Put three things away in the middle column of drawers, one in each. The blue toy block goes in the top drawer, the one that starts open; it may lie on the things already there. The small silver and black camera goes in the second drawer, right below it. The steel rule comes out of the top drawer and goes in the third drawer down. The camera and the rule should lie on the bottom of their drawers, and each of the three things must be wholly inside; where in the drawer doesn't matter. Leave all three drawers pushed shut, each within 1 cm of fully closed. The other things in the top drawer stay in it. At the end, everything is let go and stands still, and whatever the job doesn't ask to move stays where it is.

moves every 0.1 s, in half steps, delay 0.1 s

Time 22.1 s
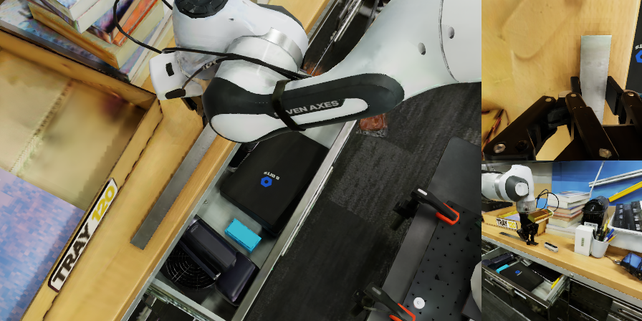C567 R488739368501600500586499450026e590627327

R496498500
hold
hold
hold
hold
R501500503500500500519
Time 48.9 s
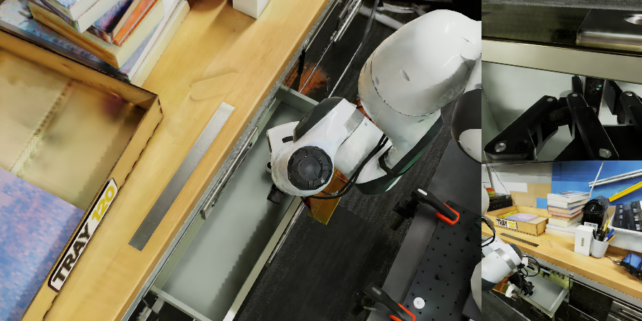C567 R522796369497594535450529418024e576638333

R483508525
R490508517
R494508508
R499504502
hold
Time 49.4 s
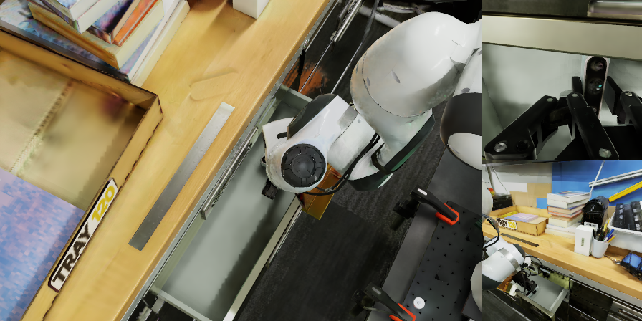C567 R519798372496593537450530419024e574640333

R504496500
R504494502
R504494502
R504494502
R504494500
R504494500
R504494500
R504494500
R504494500
R503496499
R504496497
R504498497
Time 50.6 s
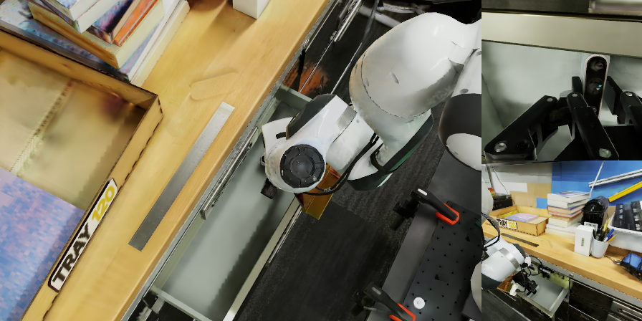C567 R519798373497593537450531419024e573640333

R504500497
hold
hold
hold
hold
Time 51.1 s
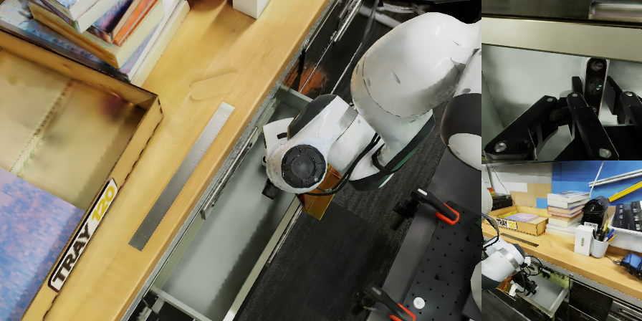C567 R520797372497593537450531419024e574640333

hold
R500500500500500500521
R500500500500500500521
R500500500500500500521
R500500500500500500513
hold
